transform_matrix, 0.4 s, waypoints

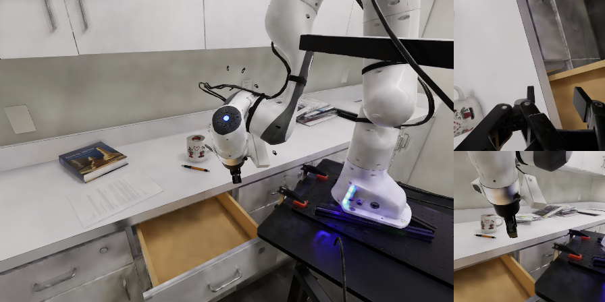R 364 176 99, 29 -53 -80, -61 54 -58, 48. Camera -49 747 555, 55 -69 -47, -78 -62 0
matrix: -0.738 -0.610 0.290 0.364 -0.654 0.540 -0.529 0.176 0.166 -0.580 -0.797 0.099; gripper: 0.048

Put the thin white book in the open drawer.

matrix: -0.871 -0.384 0.307 0.459 -0.484 0.563 -0.670 0.036 0.084 -0.732 -0.676 0.108; gripper: 0.049
